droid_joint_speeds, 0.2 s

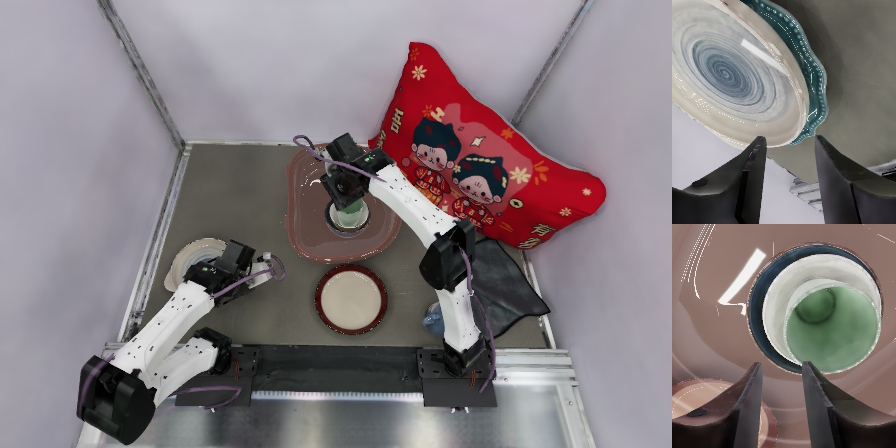R joints 38 123 123 -62 1 0, 393 -5 169, 36 28 -89, 61 -79 0, 29. L joints -23 53 34 -55 -19 40, 171 317 89, 36 20 -91, -79 -45 -41, 34. Camera -141 22 977, 50 -1 -87, 1 -100 2

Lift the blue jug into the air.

[0.08, -0.34, -0.43, -0.22, 0.04, -0.31, 0.66, -0.59, -0.21, -0.12, 0.08, 0.02, 0.03, 0.62]
